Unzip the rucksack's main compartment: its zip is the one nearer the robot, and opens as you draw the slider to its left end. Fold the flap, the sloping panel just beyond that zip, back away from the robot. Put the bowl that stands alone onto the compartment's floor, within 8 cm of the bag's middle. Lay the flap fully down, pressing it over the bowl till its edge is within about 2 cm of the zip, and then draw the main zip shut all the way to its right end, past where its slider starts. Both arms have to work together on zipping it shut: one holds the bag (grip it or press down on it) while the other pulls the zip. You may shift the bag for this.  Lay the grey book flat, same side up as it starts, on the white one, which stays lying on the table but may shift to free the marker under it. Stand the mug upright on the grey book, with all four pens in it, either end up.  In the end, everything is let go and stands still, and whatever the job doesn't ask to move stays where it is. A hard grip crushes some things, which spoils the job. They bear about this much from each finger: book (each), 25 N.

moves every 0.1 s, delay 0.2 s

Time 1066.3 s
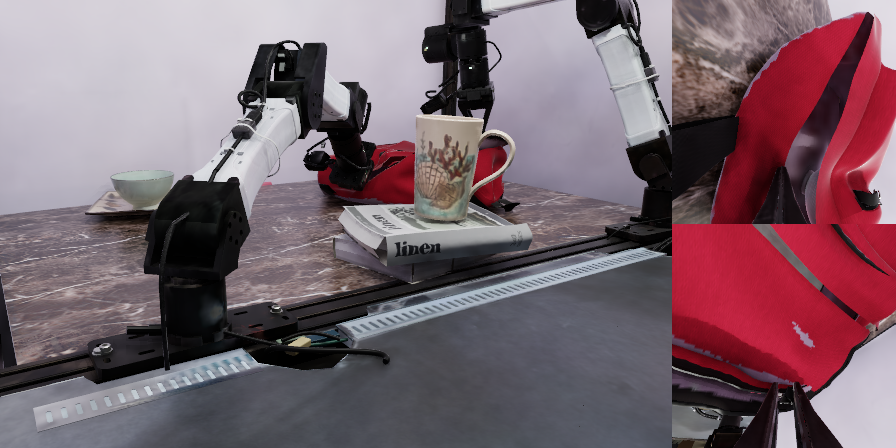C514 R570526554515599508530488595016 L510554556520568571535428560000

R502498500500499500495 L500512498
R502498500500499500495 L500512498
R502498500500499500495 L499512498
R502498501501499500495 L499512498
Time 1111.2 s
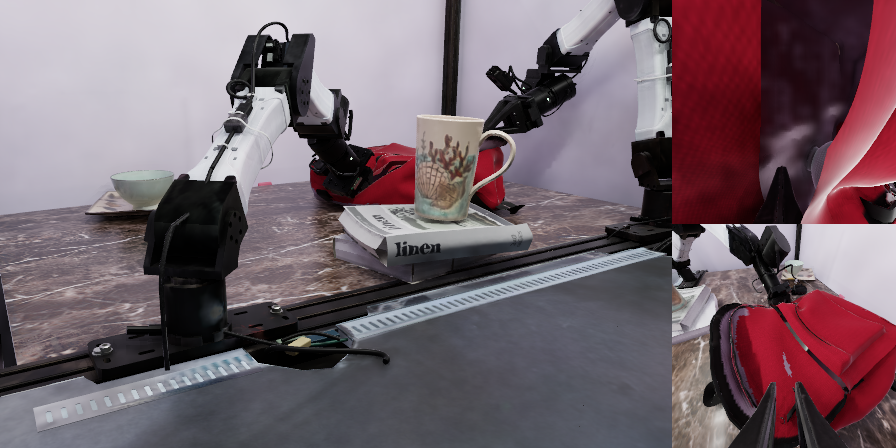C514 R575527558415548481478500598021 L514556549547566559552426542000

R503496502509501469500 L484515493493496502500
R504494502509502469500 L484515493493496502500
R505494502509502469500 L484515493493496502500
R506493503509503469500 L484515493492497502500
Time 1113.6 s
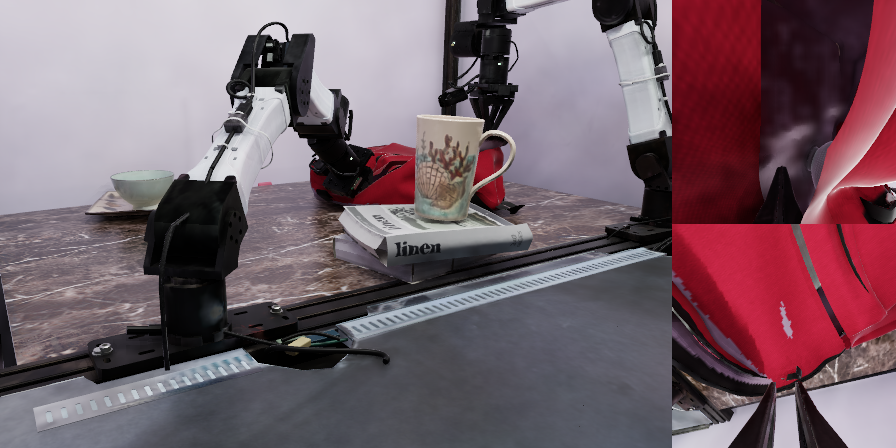C514 R576525559496600501479498598021 L514556549547566559552426542000

L484515493493496502500
L484515493493496502500
R498500501501506498500 L484515493493496502500
R497501503502512495500 L484515493493496502500
R496502504503518492500 L484515493493496502500
R496505505503521490500 L484515493492496502500
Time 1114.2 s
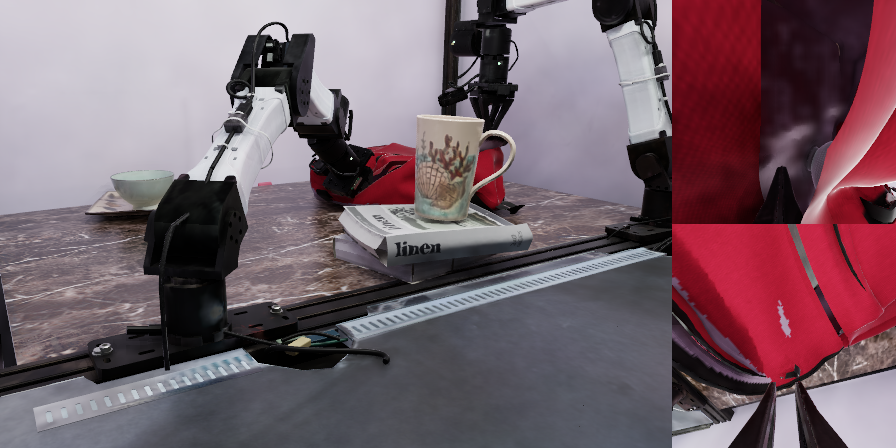C514 R576525559497600503483497598021 L514556549547566559552426542000

R499510504502522488500 L484515493492496502500
R501512504502523487500 L484515493493496502500
R503511503502518489500 L484515493493496502500
R504511502502513491500 L484515493493496502500
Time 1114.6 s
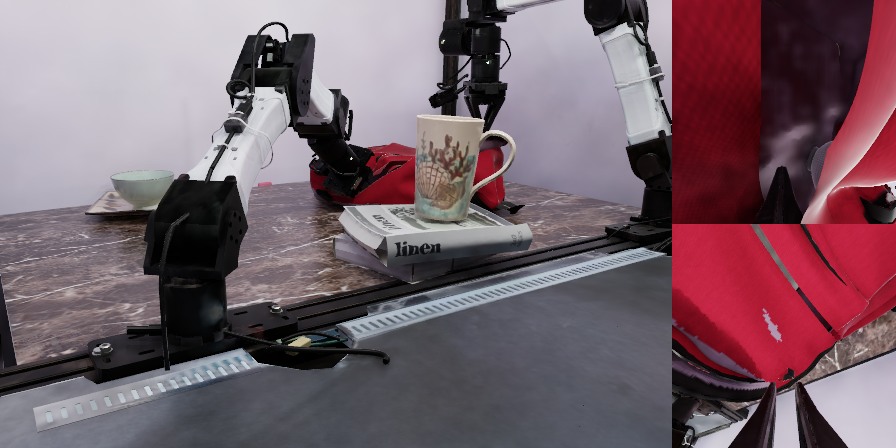C514 R573525560505600506501494600021 L514556549547566559552426542000

R506511501501509492500 L484515493493496502500
R505512501500506493500 L484515493492496502500
R505515500499504493500 L484515493492496502500
R504516500499503493500 L484515493493496502500
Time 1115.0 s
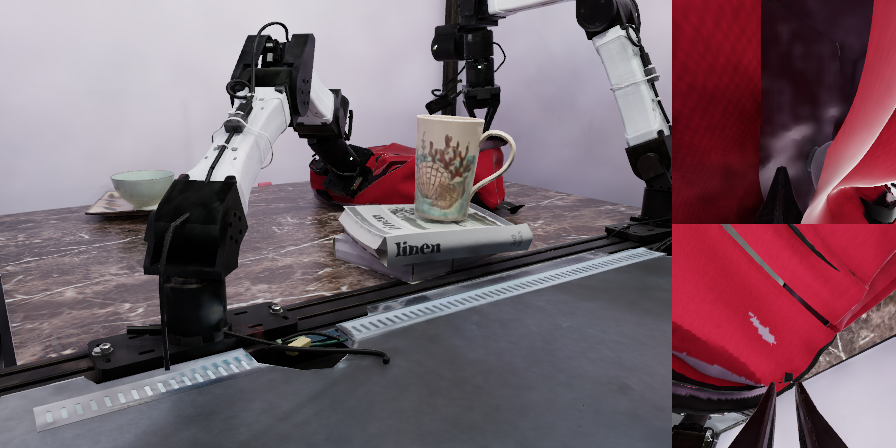C514 R574527561511599507512491599021 L514556549547566559552426542000

R503513500499502494500 L484515493493496502500
R503511499499502495500 L484515493493496502500
R503510499499501496500 L484515493493496502500
R503509499499501497500 L484515493493496502500
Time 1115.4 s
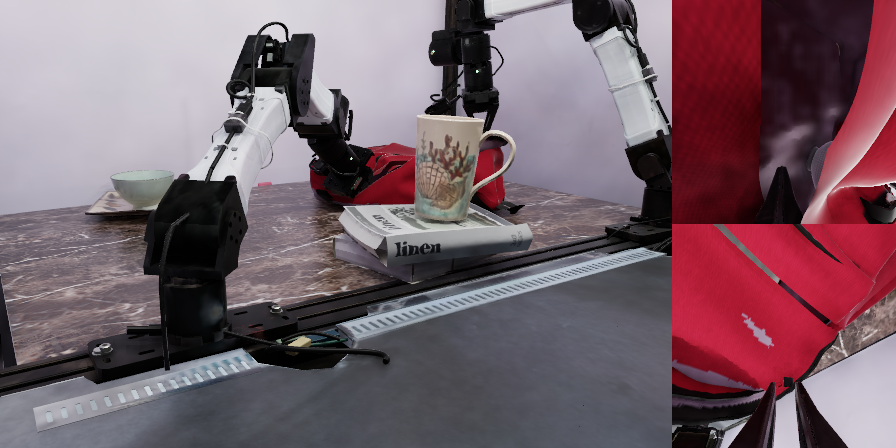C514 R574528561514599508514490599021 L514556549547566559552426542000

R503509499498500497500 L484515493493496502500
R503509499498500497500 L484515493493496502500
R503509499498500497500 L484515493493496502500
R503508499498500497500 L484515493493496502500
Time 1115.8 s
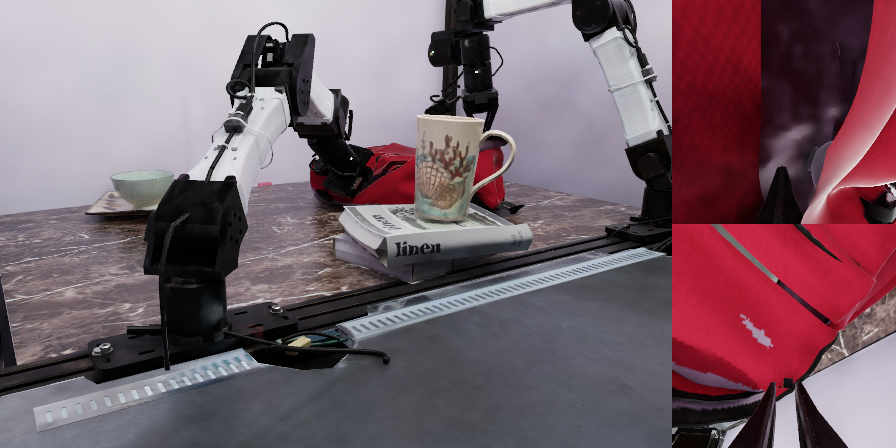C514 R574529561515599507514491599021 L514556549547566559552426542000

R502505499 L484515493493496502500
R501502499 L484515493493496502500
L484515493493496502500
L484515493493496502500
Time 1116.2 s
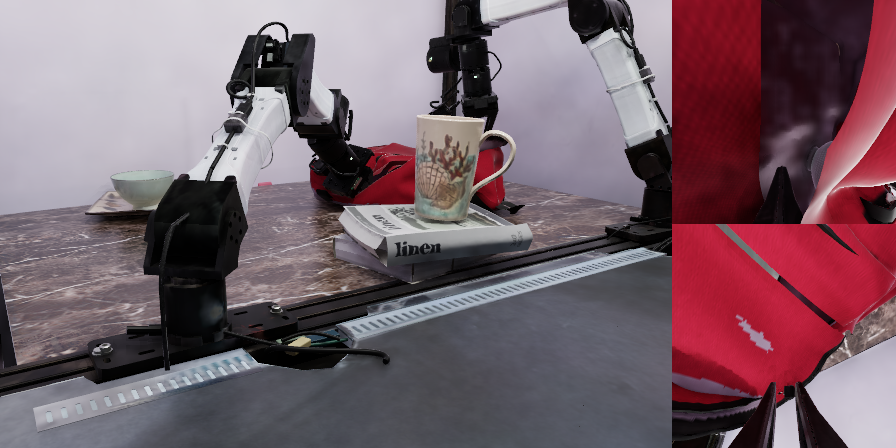C514 R574531561517598506514492599021 L514556549547566559552426542000

L484515493493496502500
L484515493493496502500
L484515493493496502500
L484515493493496502500
L484515493493496502500
R500498499500500500490 L484515493493496502500
R499498499500500500490 L484515493493496502500
R498498500500500500492 L484515493493496502500
R497497500 L484515493493496502500
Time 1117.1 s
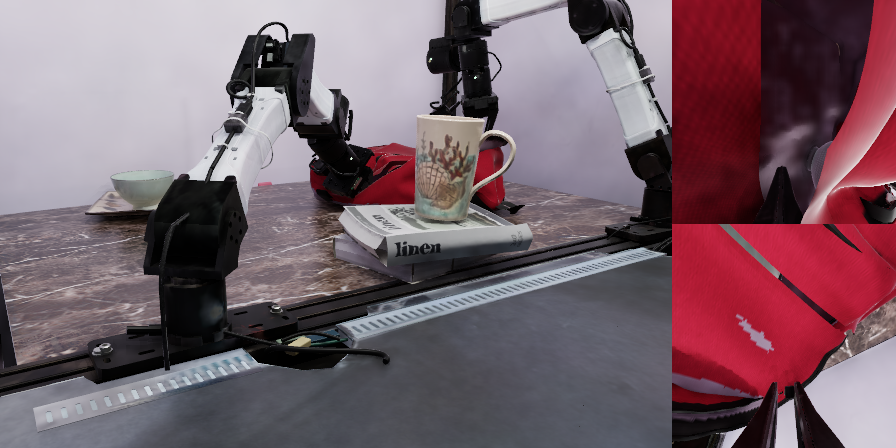C514 R574531561518598506514492599012 L514556549547566559552426542000

R497497501501500501494 L484515493493496502500
R497497502501500501495 L484515493493496502500
R497497503501500501492 L484515493493496502500
R497497503501500501493 L484515493493496502500
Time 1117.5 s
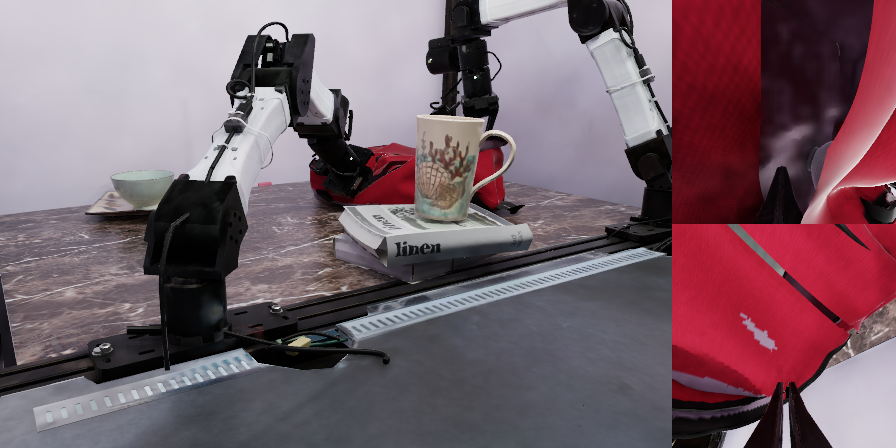C514 R574531560518598505514492599007 L514556549547566559552426542000

R497497503501500501495 L484515493493496502500
R497497503 L484515493493496502500
R497497503 L484515493493496502500
R497497503 L484515493493496502500
R498497503 L484515493493496502500
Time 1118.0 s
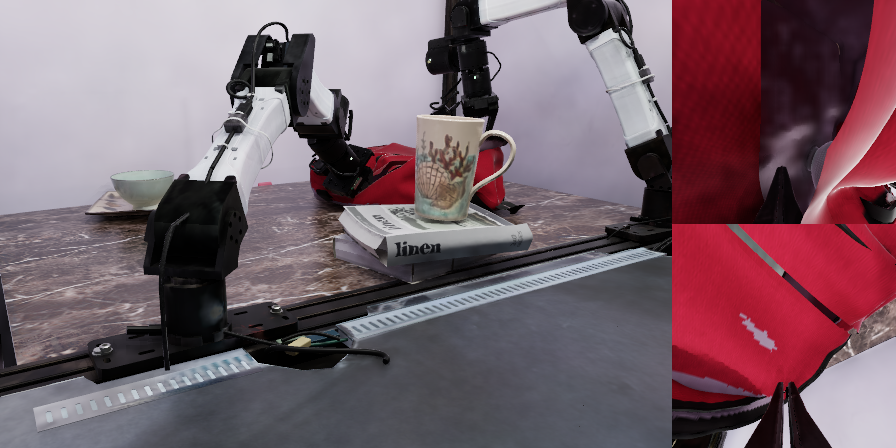C514 R574531560519598505515492599007 L514556549547566559552426542000

R498498502 L484515493493496502500
R498498502 L484515493493496502500
R498498502 L484515493493496502500
R498498502 L484515493493496502500
R498498502 L484515493493496502500
R498498502 L484515493493496502500
R498498502 L484515493493496502500
R499498501 L484515493493496502500
R499498501 L484515493493496502500
R499498501 L484515493493496502500
R499498501 L484515493493496502500
R499498501 L484515493493496502500
R499498501 L484515493493496502500
R499498501 L484515493493496502500
R499498501 L484515493493496502500
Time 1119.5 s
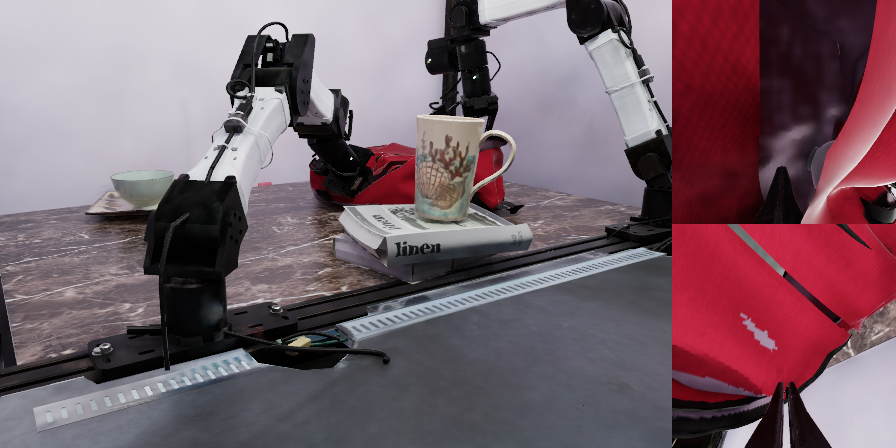C514 R574531560519598505514493599007 L514556549547566559552426542000

R500498501 L484515493493496502500
L484515493493496502500
R492498505502498509494 L484515493493496502500
R485498508503495517494 L484515493493496502500
R487496508503493522494 L484515493493496502500
R489496506502494526494 L485514493492497502500
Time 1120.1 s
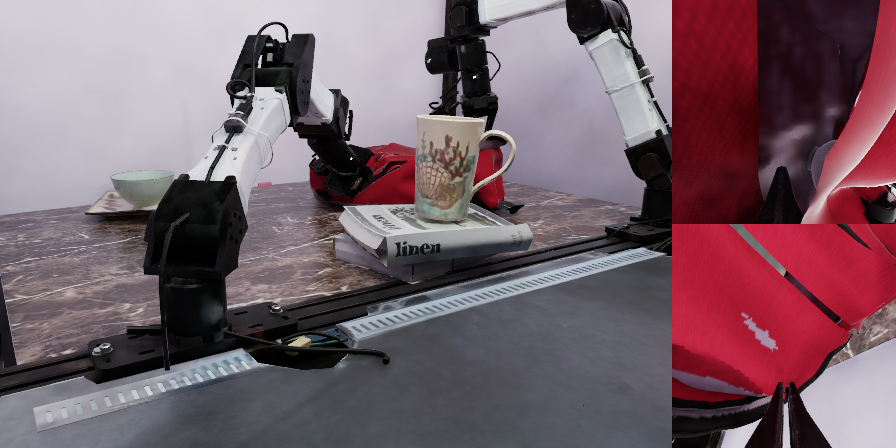C514 R574530560517598506510492599007 L514556549546566559552426543000

R489495507501497528494 L485514493493497502500
R490495508500499528494 L484514493493497502500
R492495508499500527494 L485514493493497502500
R493495508498500526494 L485514493493497502500
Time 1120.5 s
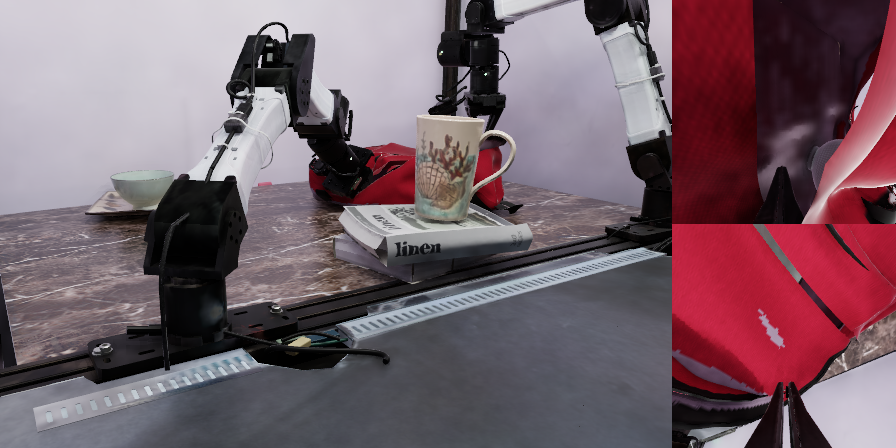C514 R574530560500600506501494600007 L514556549546566559552426543000

R495495509498500526493 L485514493493497502500
R496494509498500525493 L485515493493497502500
R498495510497501524493 L485514493493497502500
R500496511497501523493 L485514493493497502500
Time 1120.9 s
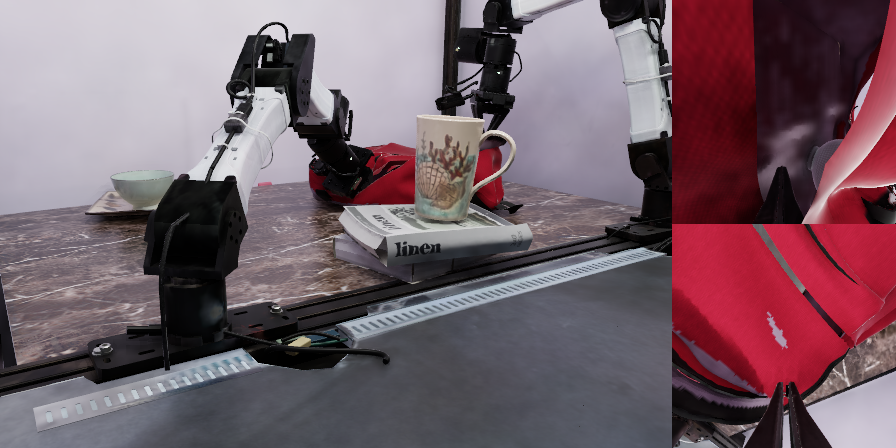C514 R574529559483598502496497600008 L514556549546566559552426543000

R501497513496502522493 L484515493493497502500
R503498514496502521493 L485514493493497502500
R505499516496503520493 L485515493493497502500
R507500518496503519493 L485514493493497502500
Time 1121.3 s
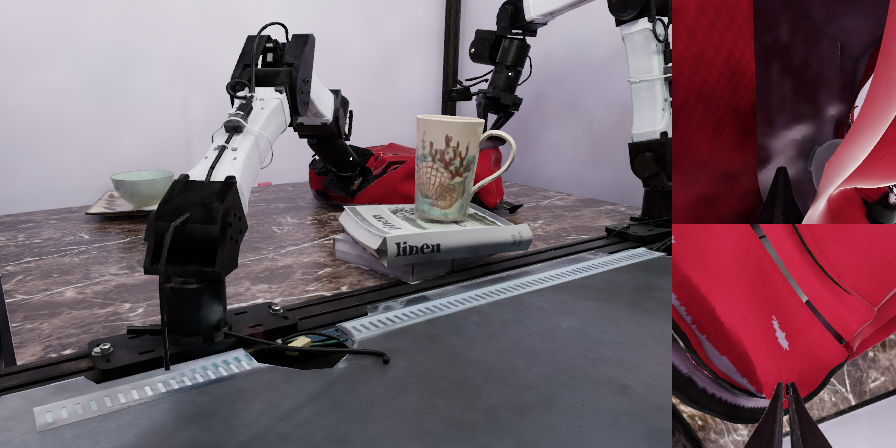C514 R574529560468595495491502600008 L514556549546566559552426543000

R508502520496505517493 L484514493493497502500
R509504522496507515493 L484515493493496502500
R509507521494508513493 L483515493492496502500
R509508520493508513493 L482515493492496502500
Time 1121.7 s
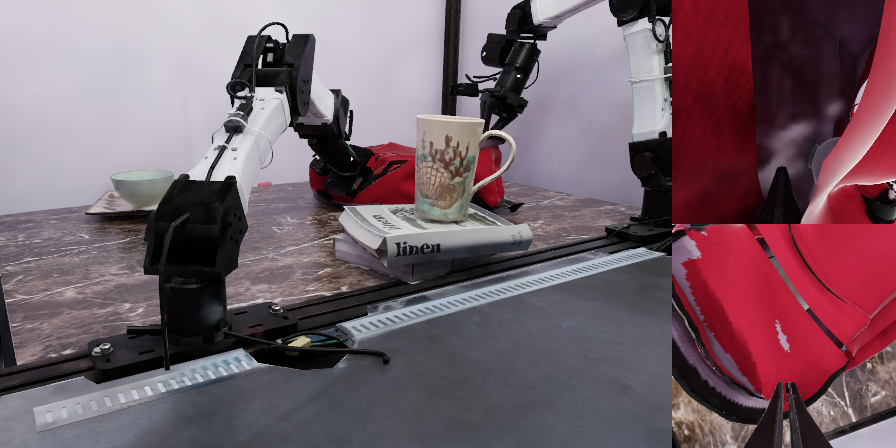C514 R575529562456590492486502599008 L514556549547566559552425542000

R509508520493508513493 L482515493492496503500
R509508521494508513493 L482515493492496503500
R509509522494508513493 L482515493492496503500
R509509523494508513493 L482516493492496502500
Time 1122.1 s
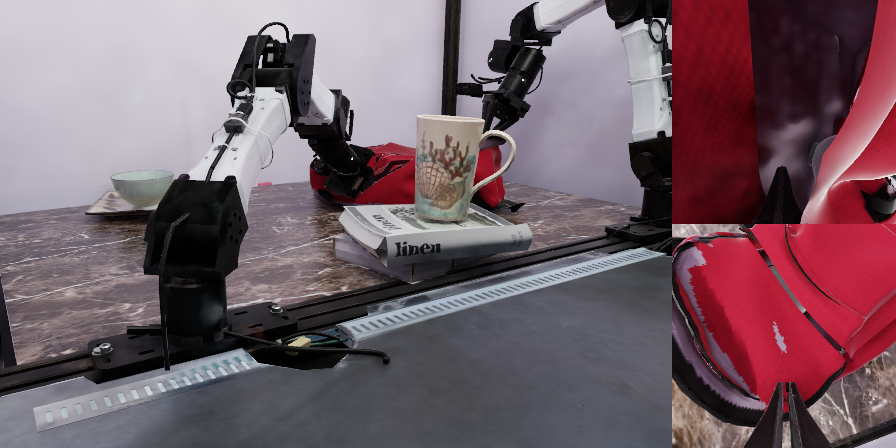C514 R575530564449585489484503599008 L515556549547566559552425542000

R509509523494508513493 L482515493492496502500
R509509523495509513493 L482515493492496503500
R510510523495509512493 L482515493492496503500
R511512525496509511493 L482516493492496503500
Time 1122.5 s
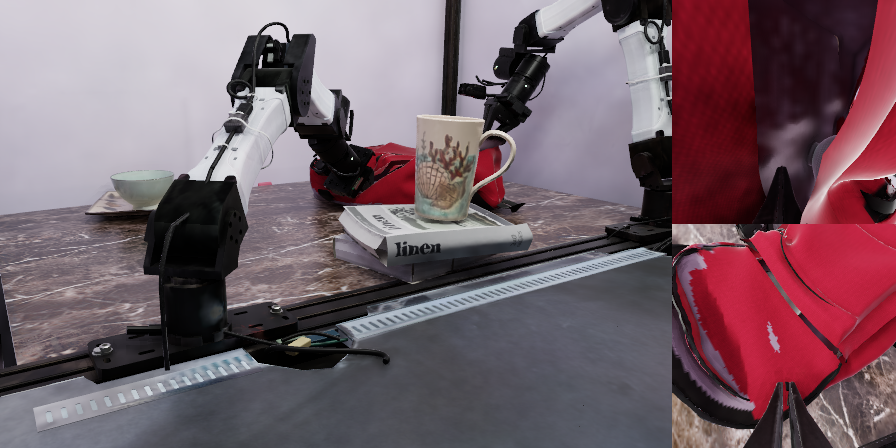C514 R576531566442581486483504598008 L515556549547566559552425542000

R512515526496509509493 L482515493492496503500
R512517527497509507493 L482515493492496503500
R512517526498509505493 L481516493492496503500
R512519526498509504492 L481516493492496503500
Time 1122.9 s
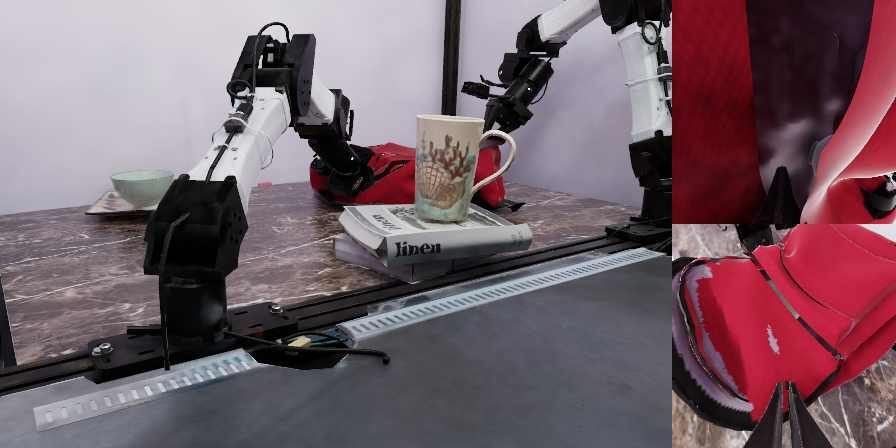C514 R576531568437576485483505598008 L515556549547566559552425542000

R513522527498509503492 L481516493492496503500
R513522526498509502492 L481516493492496503500
R513524527498509502492 L481516493492496503500
R513526527499509502492 L481516493492496503500
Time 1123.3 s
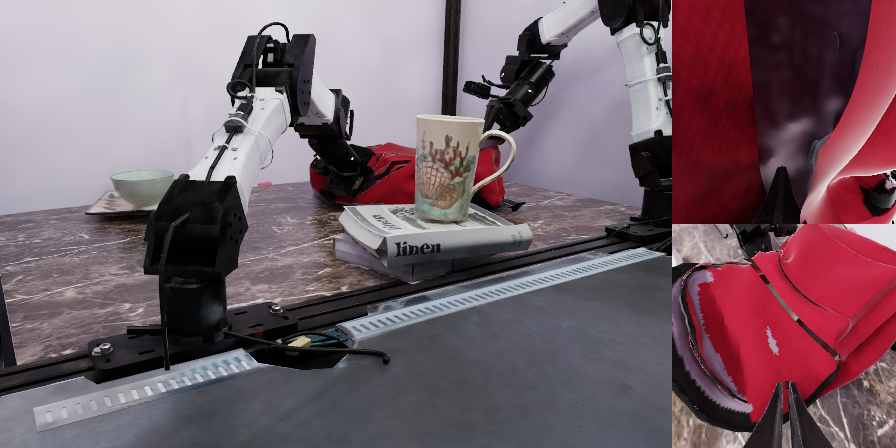C514 R575531569434574484483505598008 L515556549547566559552425542000

R514526526499509501492 L481516493492496503500
R514526526499508500492 L481516493492496503500
R514526524499508499492 L481516493492496503500
R514526523498508499492 L481516493492496503500
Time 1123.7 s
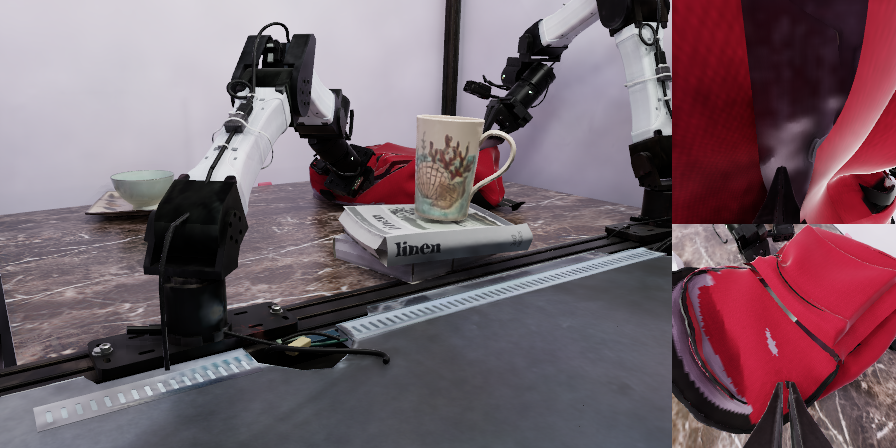C514 R575531570432572485483505598008 L515556549548566559552425542000

R514526522498508499492 L481516493492496503500
R514526521498508499492 L481516493492496503500
R515526521498508498492 L481516493492496503500
R515526521498508498492 L481516493492496503500
R514526521498508498492 L481516493492496503500
R515526521498508498492 L481516493492495503500
R514525520499508498492 L481516493492496503500
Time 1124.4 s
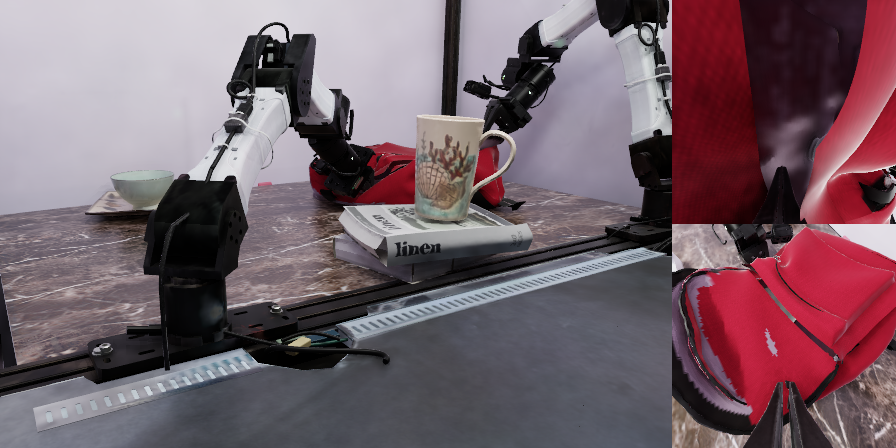C514 R575531570431571485483505598009 L515556549548566559552425542000

R514525520500507496492 L481516493492495503500
R514525519500507496492 L481517493492495503500
R514525519500507496492 L481516493492495503500
R514525519500507496492 L481516493492496503500
R514525519500507496492 L481516493492496503500
R514525519500507496492 L481516493492495503500
R514525519500507496492 L481517493492496503500
R514525519500507496492 L481516493492495503500
R514525519500507496492 L481516493492495503500
R500500500500500500492 L481516493492496503500
L481517493492496503500
L481517493492495503500
R502501501 L481516493492495503500
R502501501500500499509 L481516493492495503500
R501502501 L481517493492496503500
R501501501 L481517493492496503500
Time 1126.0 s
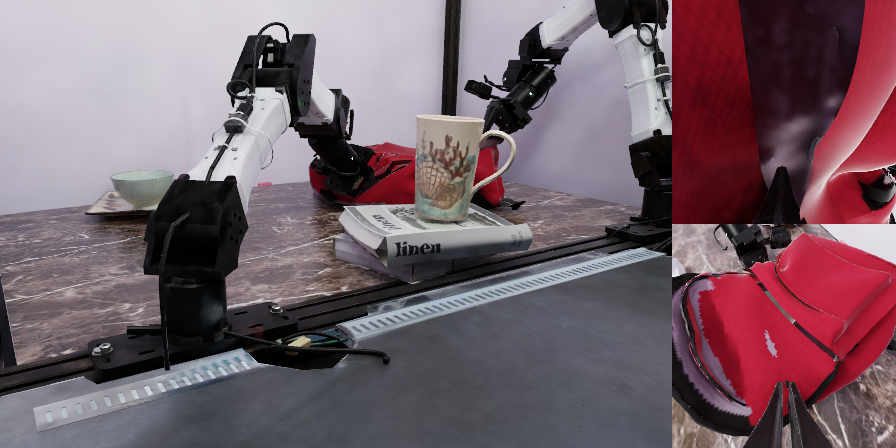C514 R575531571430569484484505599009 L515556549548566559552425542000

R501501501 L481517493492496503500
R501501501 L481516493492495503500
R501501501 L481516493492495503500
R501501501 L481517493492495503500
R503500501 L481516493492495503500
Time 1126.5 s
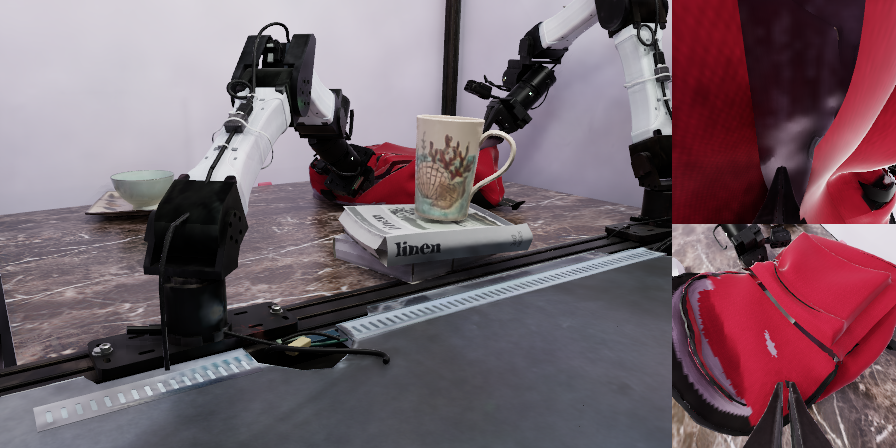C514 R575531571430570485484505599009 L515556549548566559552425542000

R505499500 L481517493492495503500
R507498500 L481517493492495503500
R509498500 L481517492492495503500
R511497500 L481517492492495503500
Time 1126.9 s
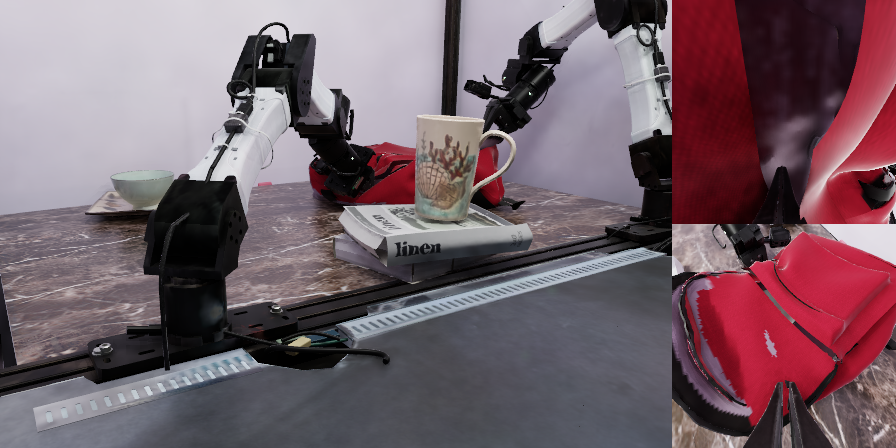C514 R575531571430570485483505598009 L515556549548565559552425542000

R513496500 L481517492492495503500
R515496500 L481516493492495503500
R516496500497502500500 L480516493492495503500
R517496501497503500500 L480517492491495503500
